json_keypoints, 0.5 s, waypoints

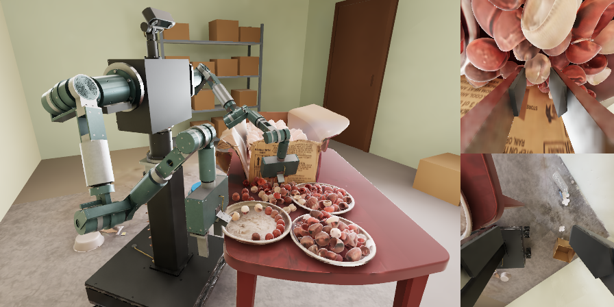R 438 -429 138, 4 -4 -100, -1 -100 4, 80. L 504 136 49, -15 35 -93, -87 -49 -5, 26. Camera 672 -925 578, -32 88 -34, 94 34 0
{"right": {"points": [433.2, -424.2, 258.2, 438.5, -378.6, 136.6, 437.3, -478.5, 140.2]}, "left": {"points": [522.0, 93.7, 159.6, 484.2, 124.5, 47.5, 524.7, 147.0, 49.6]}}

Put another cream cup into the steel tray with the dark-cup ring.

{"right": {"points": [433.2, -424.3, 258.2, 438.6, -378.6, 136.6, 437.2, -478.5, 140.1]}, "left": {"points": [526.8, 76.5, 199.9, 490.6, 107.3, 87.6, 528.5, 128.4, 89.5]}}
